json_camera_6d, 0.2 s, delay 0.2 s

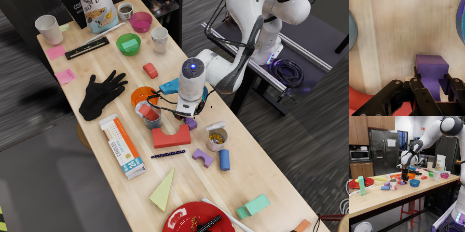R 57 5 1067, 0 45 89, 88 -42 22, 30. Camera 976, 0 -45 -89
{"arm": {"position": [0.057, 0.005, 1.067], "rotation": [-0.475, -0.784, 0.400, 0.880, -0.423, 0.217], "gripper": 0.030}}

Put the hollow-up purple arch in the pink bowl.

{"arm": {"position": [0.069, -0.044, 1.014], "rotation": [-0.460, -0.793, 0.399, 0.888, -0.411, 0.206], "gripper": 0.000}}
